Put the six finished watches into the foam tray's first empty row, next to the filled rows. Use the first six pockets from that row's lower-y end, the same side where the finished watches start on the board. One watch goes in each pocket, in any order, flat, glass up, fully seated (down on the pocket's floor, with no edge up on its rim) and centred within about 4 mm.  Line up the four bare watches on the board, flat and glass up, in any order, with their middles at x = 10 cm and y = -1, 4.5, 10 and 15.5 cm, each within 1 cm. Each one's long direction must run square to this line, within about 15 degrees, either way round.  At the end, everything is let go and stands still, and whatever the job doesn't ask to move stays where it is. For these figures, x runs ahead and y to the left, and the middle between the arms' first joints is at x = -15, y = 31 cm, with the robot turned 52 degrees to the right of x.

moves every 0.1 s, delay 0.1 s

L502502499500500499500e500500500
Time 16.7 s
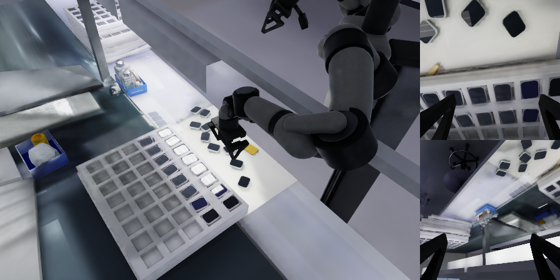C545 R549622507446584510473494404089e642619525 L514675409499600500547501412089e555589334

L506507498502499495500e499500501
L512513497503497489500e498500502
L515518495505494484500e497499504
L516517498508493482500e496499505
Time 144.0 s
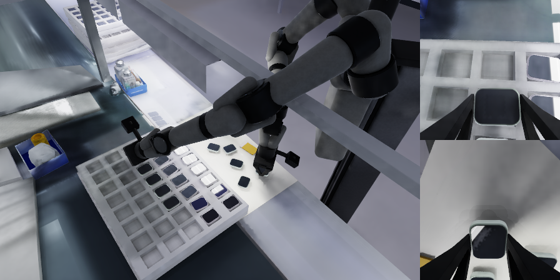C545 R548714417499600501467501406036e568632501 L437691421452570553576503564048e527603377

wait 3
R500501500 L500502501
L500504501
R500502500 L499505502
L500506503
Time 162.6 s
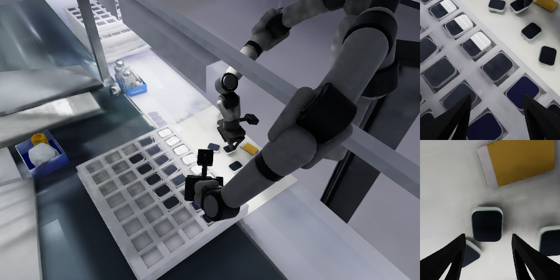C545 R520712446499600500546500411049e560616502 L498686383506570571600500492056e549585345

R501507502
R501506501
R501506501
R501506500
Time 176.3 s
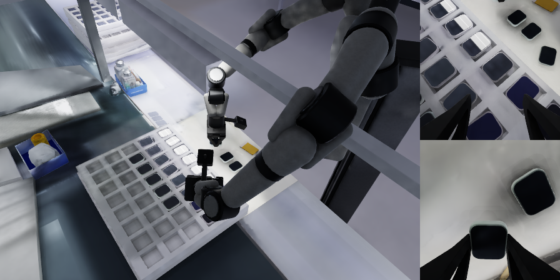C545 R507709448500600500502500400036e559616501 L498686383506570571600500492056e549585345

R504498498500483500500
R505500498500483500500
R504502499500483500500
R503503498500483500500
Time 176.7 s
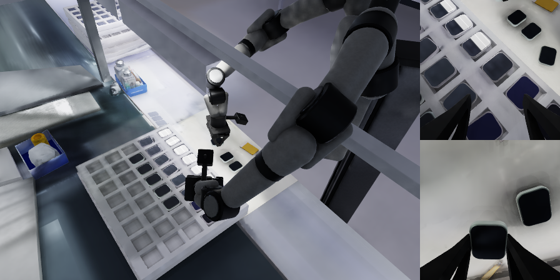C545 R508709448500600500529500404036e557616498 L498686383506570571600500492055e549585345

R502505498500483500500
R503506498500483500500
R503505498500486500500
R502504498500488500500
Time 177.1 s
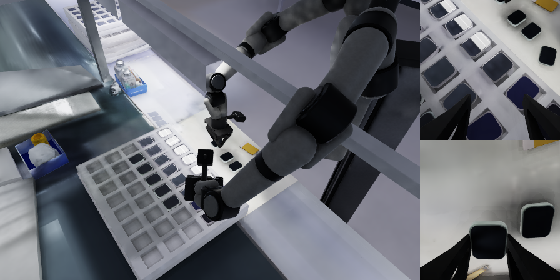C545 R508710448499600500552501414036e556617495 L498686383506570571600500492055e549585345

R502505497500493499500
R502506497
R502507499
R502507500
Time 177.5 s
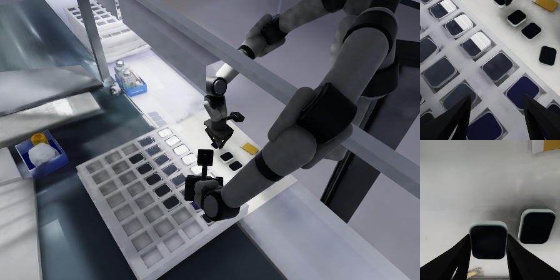C545 R509712447499600500559501419036e555618494 L498686383506570571600500492055e549585345

R502505499
R501502499
hold
hold
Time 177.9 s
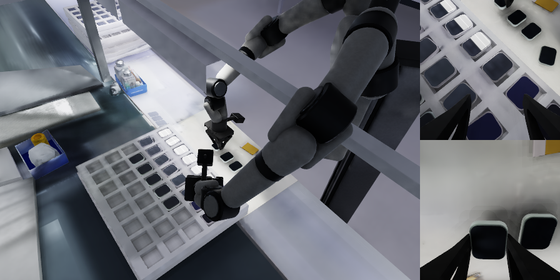C545 R509713447500600500559500419036e555619493 L498686383506570571600500492055e549585345

hold
R500503500
R500504500
R500505499
R500505498499499501500
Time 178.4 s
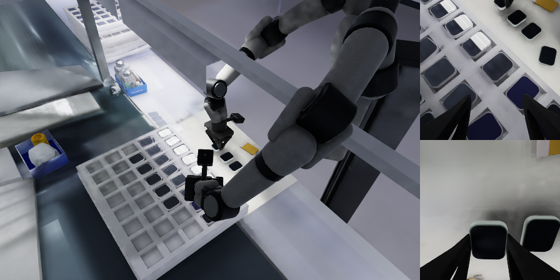C545 R509714448500600501559501419036e555619493 L498686383506570571600500492055e549585345

R500504498
R501504499
R501502499
hold
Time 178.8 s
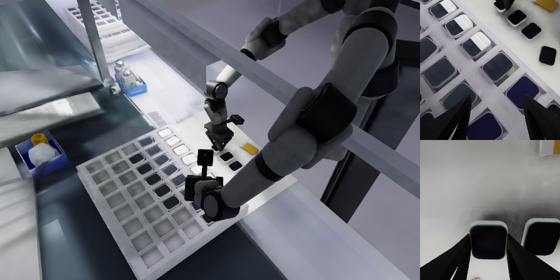C545 R509716447499600500560501420036e556620493 L498686383506570571600500492055e549585345

hold
hold
R500501499500500500514
R500501500500500500508
hold
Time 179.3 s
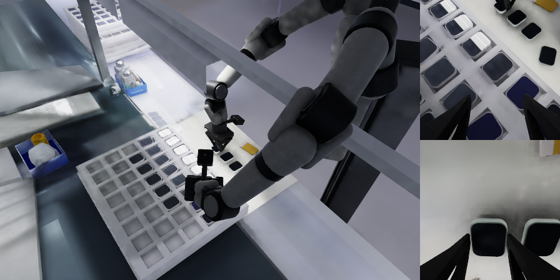C545 R509716447499600500560501420042e556620493 L498686383506570571600500492055e549585345

hold
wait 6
R500497500
R500493500
R500487500
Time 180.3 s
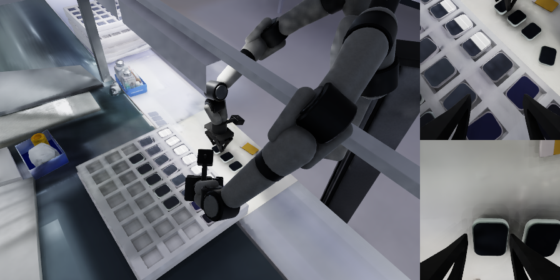C545 R509716447499600500560500420044e556620493 L498686383506570571600500492055e549585345

R499482498
R500484499501503500500
R502486497501507500500
R507490488500511500500
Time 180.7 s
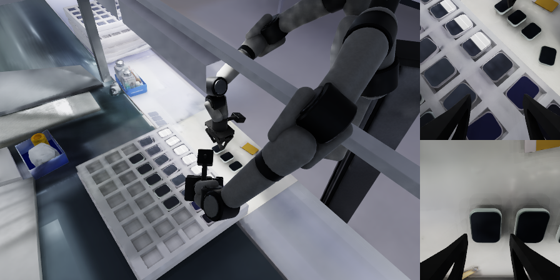C545 R509712446499600500558500419044e555618494 L498686383506570571600500492055e549585345

R509492482500514500500
R512495478500516501500
R514497477500517500500
R515498477500518500500
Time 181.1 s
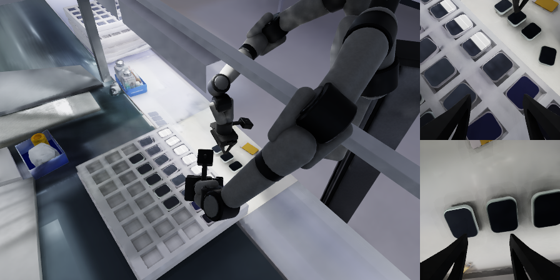C545 R514709438499600500538500407044e557618496 L498686383506570571600500492055e549585345

R515499477501518500500
R519500475500517499500
R518499475500517499500
R517499475500518499500
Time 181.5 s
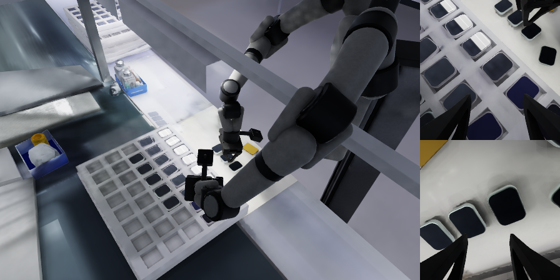C545 R519708428498600501512501401044e558621497 L498686383506570571600500492055e549585345

R518499475499518499500
R519499474499517499500
R518499476500516499500
R512499484500510499500
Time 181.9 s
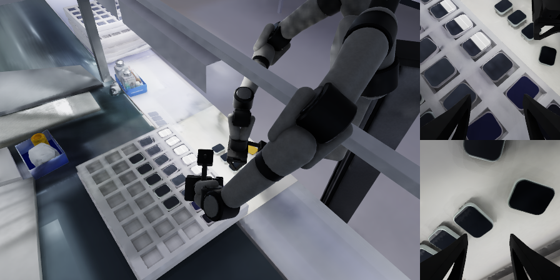C545 R525709419498600501485501401044e560626496 L498686383506570571600500492055e549585345

R510498484499507499500
R509498486500508499500
R511498485499508499500
R510498486499506500500
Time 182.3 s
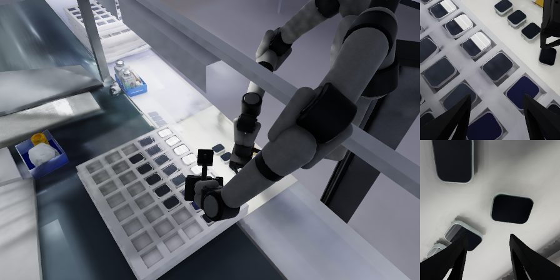C545 R528709413500600501471501404044e562630494 L498686383506570571600500492055e549585345

R505498491500504500500
R505499493500503500500
R504500494500503500500e497497496
R506501494500503499500e496497495
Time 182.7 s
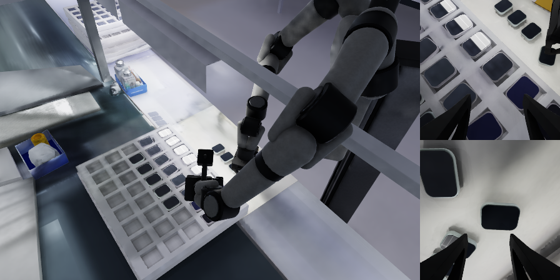C545 R530710410499600500464500407044e562632493 L498686383506570571600500492055e549585345

R502500494500504500500
R500500495500504500500
R502501496500503500500
R503501498
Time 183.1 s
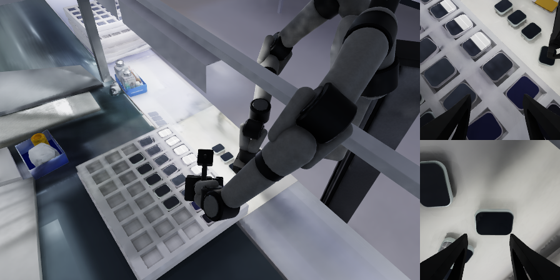C545 R531710408499600500459500409044e561632491 L498686383506570571600500492055e549585345

hold
hold
hold
R500501499500499500517
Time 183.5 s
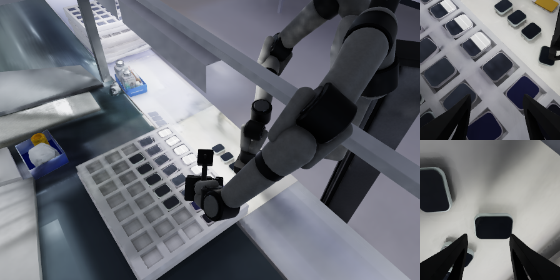C545 R532710408500600500458500409044e562633491 L498686383506570571600500492055e549585345

R500504498500499500517
R500505497500500500511
R501506496
R501506495
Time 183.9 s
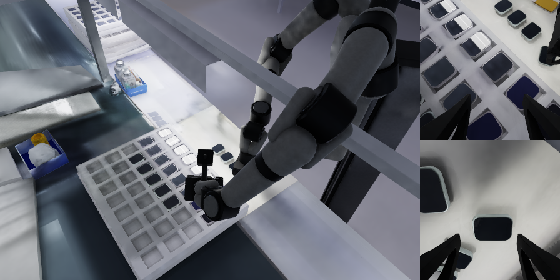C545 R532712407500600501458501409060e561634490 L498686383506570571600500492055e549585345

R500505496e497498495
R500505498e497497496
R500505499
R499506500
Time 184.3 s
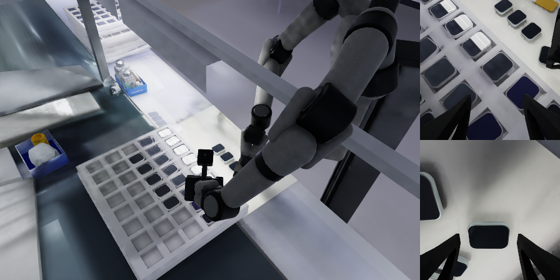C545 R532714406499600501459500409061e561634488 L498686383506570571600500492055e549585345

R500506500
R500506499
R501506499
R502504499
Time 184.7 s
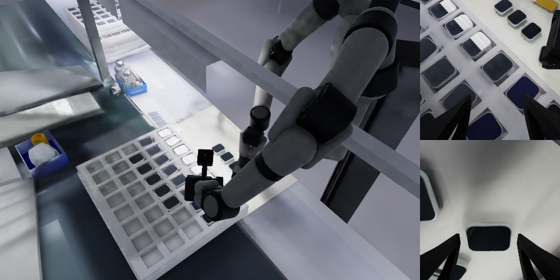C545 R531716406499600501458500409061e561634487 L498686383506570571600500492055e549585345

R502502498
R501501499
hold
hold
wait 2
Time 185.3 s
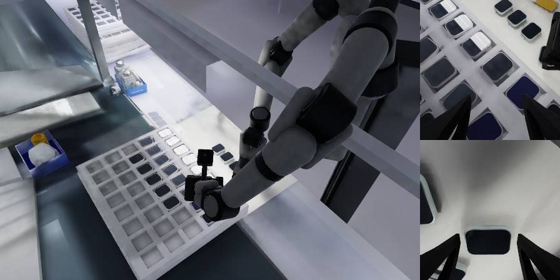C545 R531716406499600500458500409061e561635487 L498686383506570571600500492055e549585345

R501501500500499499479
R501501500500499500479
R500500499500500500489
R500499499500500500494
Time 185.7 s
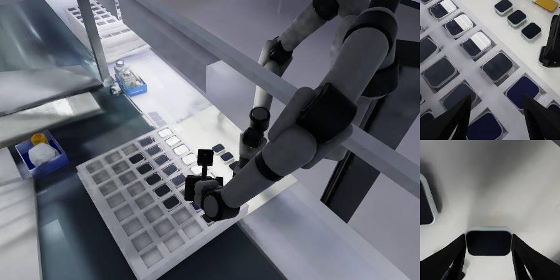C545 R531717406500600501459500409047e561635487 L498686383506570571600500492055e549585345

R500500499500500500494
R500500500500500500494
R500500500500500500504
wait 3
R500496500
R500493500
R500487500
R499483500
R496483508500502500500
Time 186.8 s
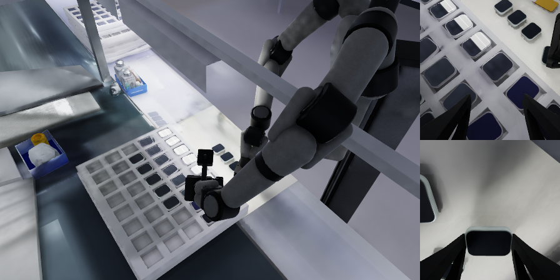C545 R532714405499600500460499408047e561634488 L498686383506570571600500492055e549585345

R491484515500505500500
R485490526501508500500
R482495532501509500500
R485498528501508500500
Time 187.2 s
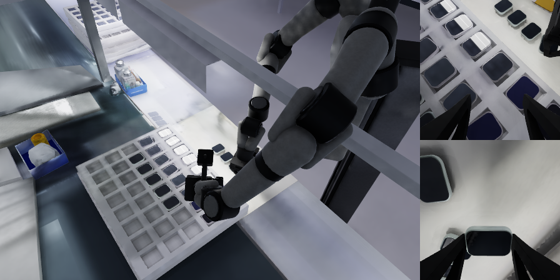C545 R528709411499600500454499411047e561631493 L498686383506570571600500492055e549585345

R484498527500508500500
R483497527499508500500
R481496530500508501500
R482499533501508500500
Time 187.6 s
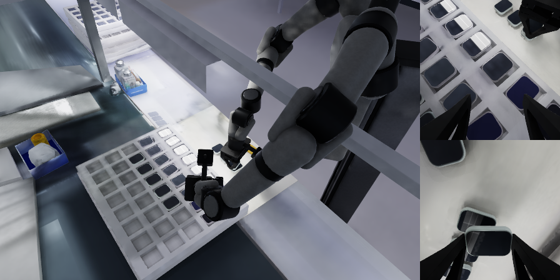C545 R522709423500600500444500417047e563628499 L498686383506570571600500492055e549585345

R482498531500509500500
R481498531500509501500
R481499533500509500500
R481500534500509500500
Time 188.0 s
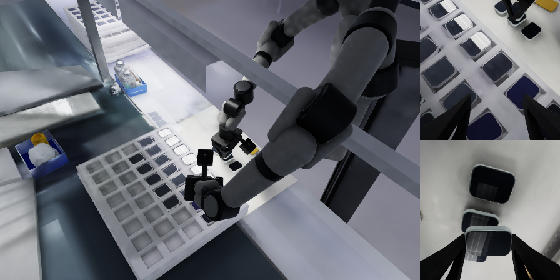C545 R516708433499600500435500424047e565626504 L498686383506570571600500492055e549585345

R480499534500509500500
R482500533500508500500
R482500531500508500500
R484500528501507500500
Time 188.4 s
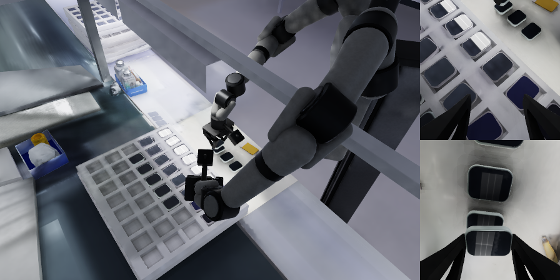C545 R508709447500600500426500433047e567624508 L498686383506570571600500492055e549585345

R488499521501505501500
R492502515500504501500
R492505513500504500500
R493506512500504500500
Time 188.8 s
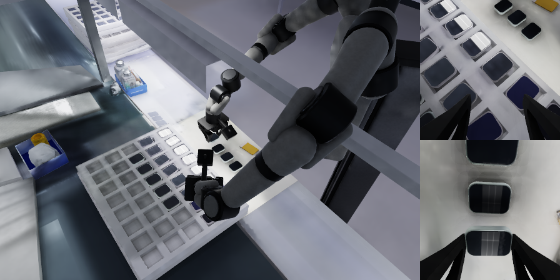C545 R503709455499600501421500438047e568624509 L498686383506570571600500492055e549585345

R496506508499503500500
R497504505499502500500
R497502505
R498503502
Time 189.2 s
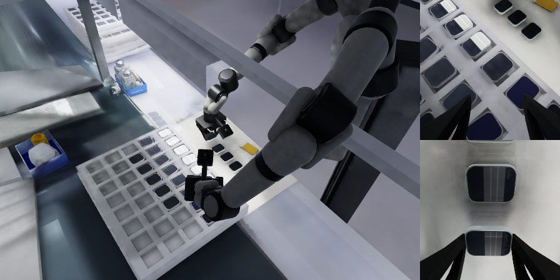C545 R502712458499600501419500442047e568624509 L498686383506570571600500492055e549585345

R499504500
R499506501
R498505499
R498503499
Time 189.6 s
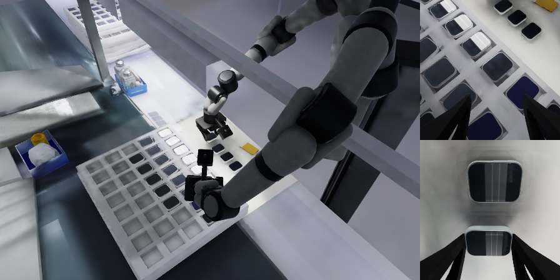C545 R502714459500600501418501442047e568625509 L498686383506570571600500492055e549585345

hold
R498499500
R498498500
R498499500
R498499500
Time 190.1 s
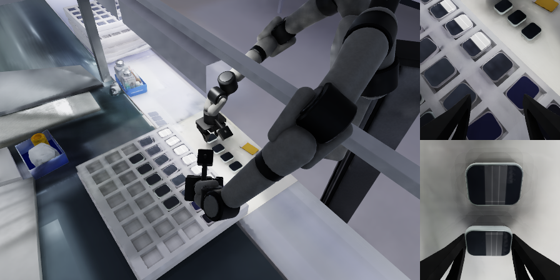C545 R502715459500600501418501442047e568626508 L498686383506570571600500492055e549585345

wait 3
R500501500
R500503499
R500504499500499500500
R500504500
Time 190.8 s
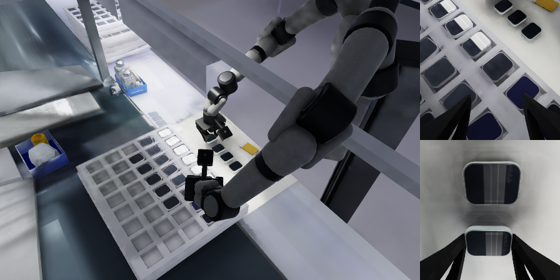C545 R501715459500600501419500442047e568626508 L498686383506570571600500492055e549585345

R500504501
R500504501
R500503500
hold
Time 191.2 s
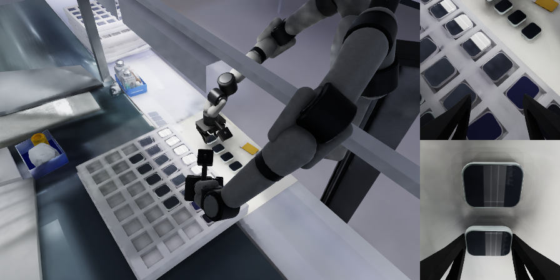C545 R502716459500600501419500441047e568627508 L498686383506570571600500492055e549585345

hold
hold
R500500501500499500514
R500500500500499500508
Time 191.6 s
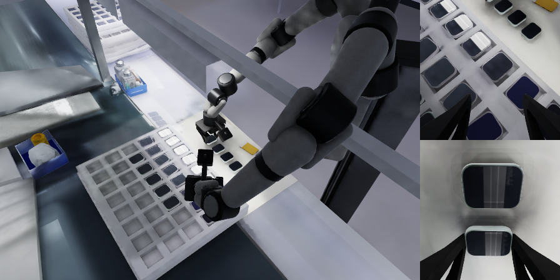C545 R502716458500600500419500441049e568627508 L498686383506570571600500492055e549585345

hold
hold
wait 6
R500497501 L508500505500501500508
R500494500 L515501511500502500508
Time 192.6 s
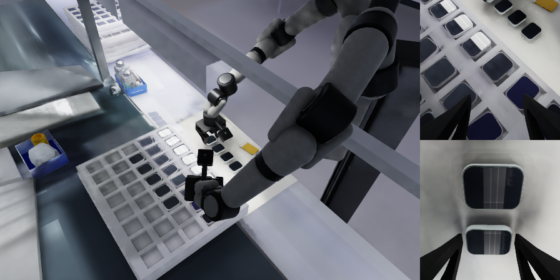C545 R502716458500600500420500441055e568626508 L498686383506570571600500492057e549584345

R501488500 L524501518500503500505
R501483498 L526500521500504501500
R501488501 L518499515500503501500
R506489506501497499500 L517500514499503501500
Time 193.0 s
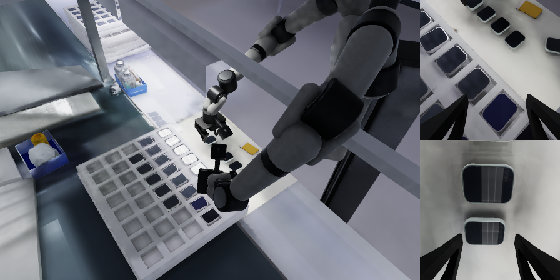C545 R501713457499600500420499440055e568625509 L507687389509570571599499487062e550582345

R512487509501494499500 L522500517499503501500e510496492
R509489508501495500500 L520500516e510499491
R516492514501493500500 L517501513501501500500
R525492520501489500500 L522504512499502500500
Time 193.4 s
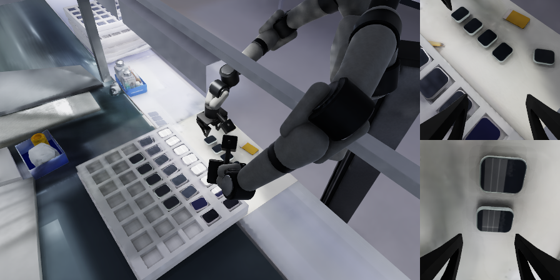C545 R503708461498600502424500435055e570620513 L515686396512570571599500483062e553580343

R523492521501490501500 L523501516500504500500
R521492523502491502500 L517499516500503501500
R525491522502488502500 L516500516500503502500
R527491524502487501500 L522501518500504501500e506502494
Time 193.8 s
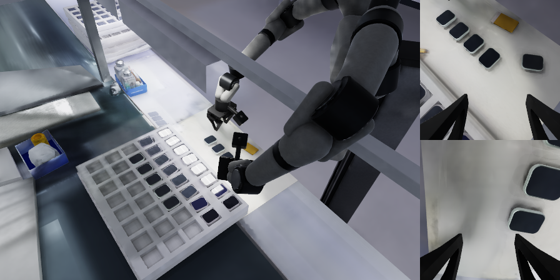C545 R513705468497600503435500424055e577614520 L524687401515570570598500480062e554580342

R526491527502488502500 L522503516500503500500e505504493
R526490526501488503500 L521504515500502500500
R527491525501488502500 L522508513499502500500
R527491526501488502500 L522508516500503500500
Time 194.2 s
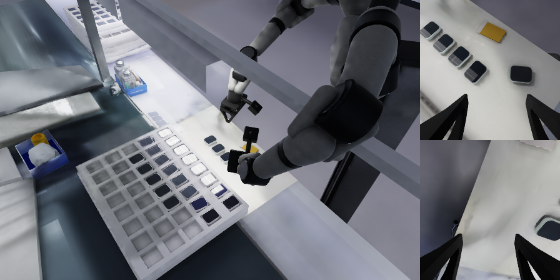C545 R524703478493600504450500413055e586605526 L532689407517570569597500475062e555581341

R527490525501488502500 L521509518501504500500
R527491524501488501500 L522511517500504500500e494513499
R526491525501488502500 L521514516500504500500e493516499
R527490524501488503500 L518516515
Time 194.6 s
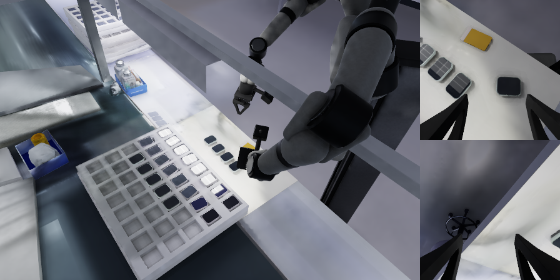C545 R533700486490599504464500407055e594597529 L540692413521571568596500471062e553583342

R528491523501488502500 L516520511500502500500
R527491523500489501500 L514522511
R524491521500490502500 L509522507
R520492517500491502500 L506520504
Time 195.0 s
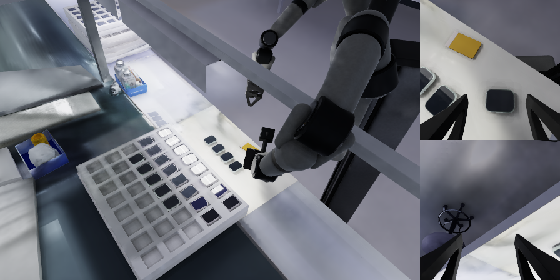C545 R544697497485599502483500401055e605588530 L547700417523570568595500469062e549591343

R517494512500493501500 L504515506
R511495507500496500500 L502510504
R510496505500496500500 L501509503
R509496504499495501500 L498509502e499509499
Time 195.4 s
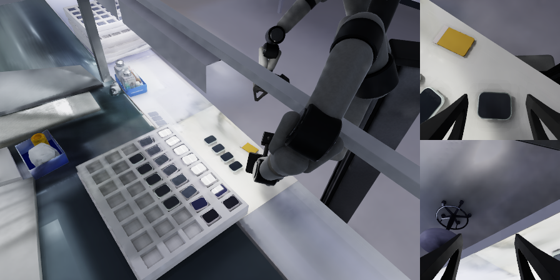C545 R550695503484599502492501400055e611584530 L549706419523570568595499469062e547596345

R510497504499497500500 L499508502e500509499
R508497503500498500500 L502507501
R506497501500497500500 L502507498
R506497500 L500506499
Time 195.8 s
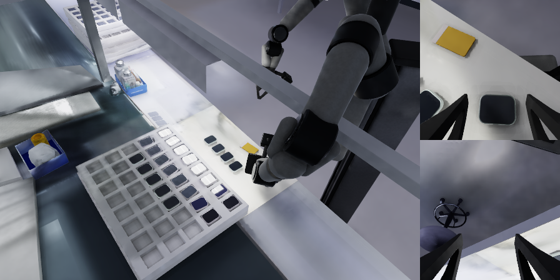C545 R553694505483598501497501400055e613582529 L549708419523570568595500469062e546599345

R505498501499498500500 L500504501
R506498501 L499504503
R506498501499498500500 L498505502
R505498500 L498503501
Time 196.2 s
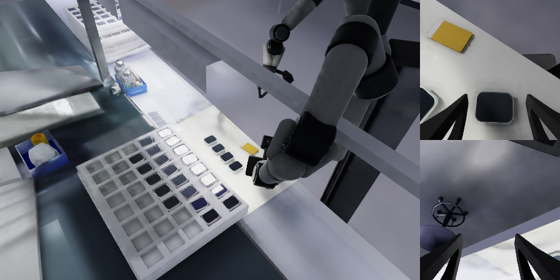C545 R554694506482598500499500400055e615581529 L549710419523570568595499469062e546600345

R503498498 L499501502
R502499497 L499500502
R502499497 L499500502
R502499497 L499500502
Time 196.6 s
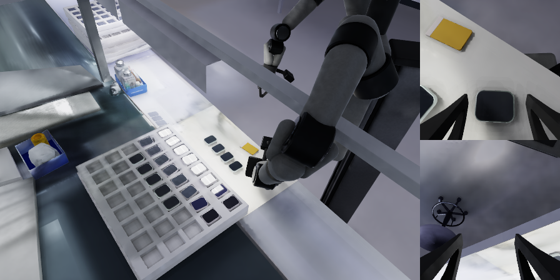C545 R554694507482598500500500400055e615581529 L549710419523570567595499469062e546600345

R501499498 L499500502
L499500502
hold
hold
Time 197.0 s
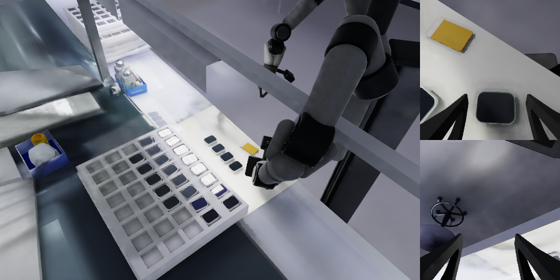C545 R555693506482598500500500400055e616581529 L549710419523570568595500468062e545601346

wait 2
L500502500500501500500
L500504500
L500505499500502500500
L501505500500503499500
L501504500
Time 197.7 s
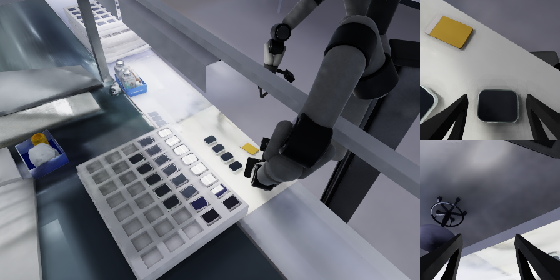C545 R555693506482598500500500400055e616581529 L548712419523571567594501467062e545602346

L503504501
L505505500
L504505500
L502504501
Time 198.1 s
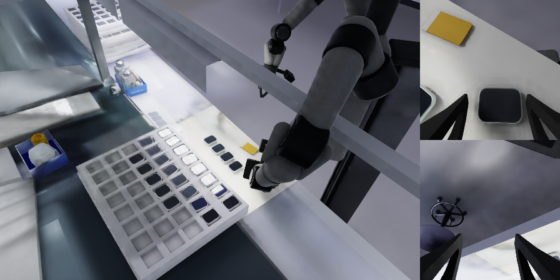C545 R555693506482598500500500400055e616581529 L548714419523571567594500467062e544603347

L502504501
L502502501
L503500501
L502499500
